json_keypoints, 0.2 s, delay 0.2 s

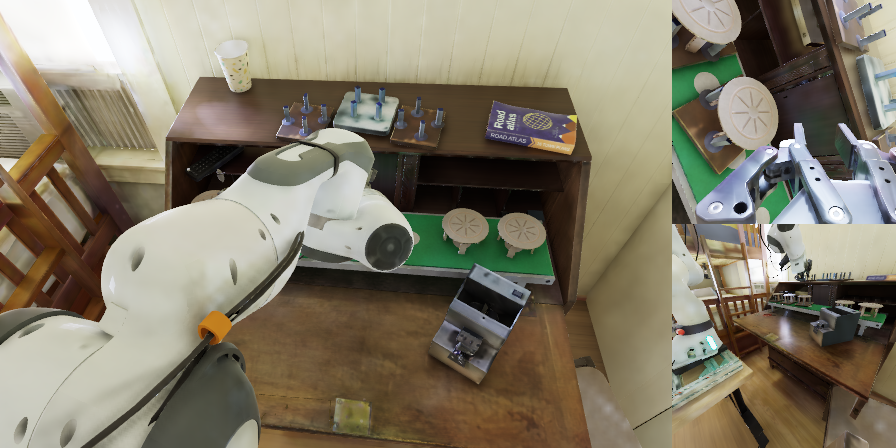R 613 -242 281, 83 9 -55, 53 -45 72, 33. Camera -18 -202 947, 64 -1 -77, -6 -100 -4
{"arm": {"points": [513.3, -253.7, 346.8, 598.9, -230.3, 261.7, 627.1, -254.5, 300.1]}}

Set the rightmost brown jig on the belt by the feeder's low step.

{"arm": {"points": [482.3, -222.8, 291.7, 577.6, -189.9, 221.3, 597.6, -231.1, 249.8]}}
